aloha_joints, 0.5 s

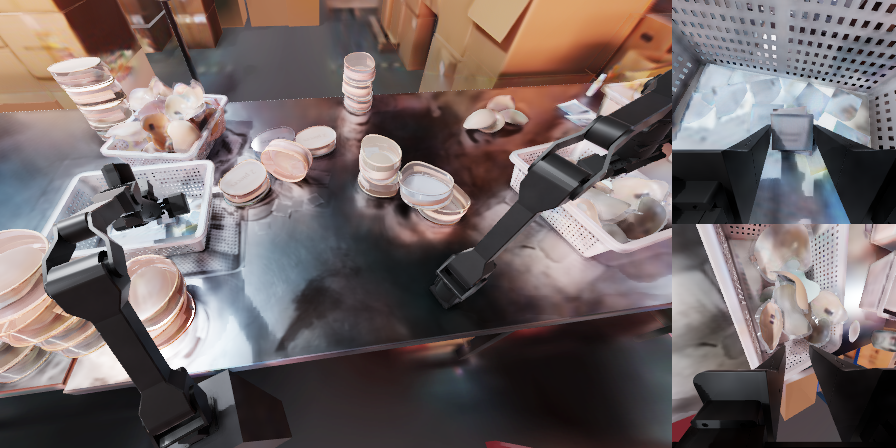R joints -86 106 111 -67 6 -71, 16 -757 234, -7 -48 -87, -27 -83 48, 27. L joints 2 127 96 -22 3 4, 561 321 46, 60 -4 -80, -6 -100 0, 46. Camera -135 72 667, 55 -26 -79, -43 -90 0
[0.037, 2.215, 1.668, -0.385, 0.057, 0.076, 0.53, -1.496, 1.855, 1.943, -1.161, 0.105, -1.231, 0.31]

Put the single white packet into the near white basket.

[0.037, 2.238, 1.668, -0.373, 0.061, 0.079, 0.76, -1.496, 1.855, 1.943, -1.161, 0.105, -1.231, 0.31]
